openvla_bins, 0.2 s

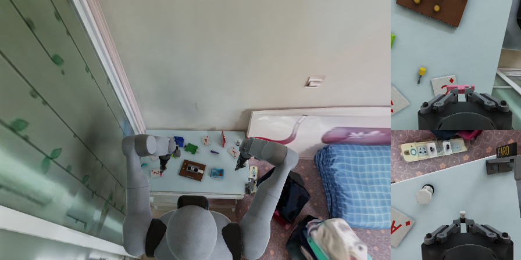R 282 267 1432, -16 62 77, -27 73 -63, 11. L -228 281 1407, -23 66 71, 9 75 -66, 13. Camera 1396, -2 -56 -83

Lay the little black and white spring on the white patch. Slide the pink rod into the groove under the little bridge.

132 127 125 125 116 113 0 152 127 129 129 150 146 0
